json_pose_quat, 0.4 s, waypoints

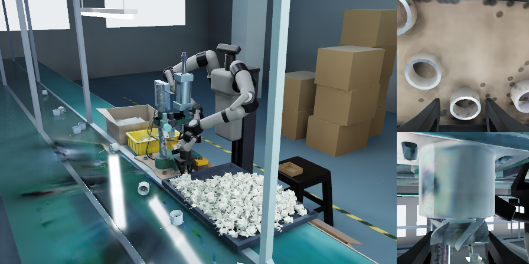R 335 38 133, 85 22 -48, -26 97 0, 41. L 423 200 17, 0 0 -100, -100 2 0, 37. Camera 1281 1545 823, -54 -77 -34, -82 57 0
{"right": {"position": [0.335, 0.038, 0.133], "rotation": [0.506, -0.113, 0.853, 0.065], "gripper": 0.041}, "left": {"position": [0.423, 0.200, 0.017], "rotation": [0.001, 0.702, -0.712, 0.002], "gripper": 0.037}}

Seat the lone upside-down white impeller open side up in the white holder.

{"right": {"position": [0.336, 0.037, 0.125], "rotation": [0.507, -0.110, 0.852, 0.066], "gripper": 0.036}, "left": {"position": [0.422, 0.200, 0.017], "rotation": [0.001, 0.702, -0.712, 0.003]}}
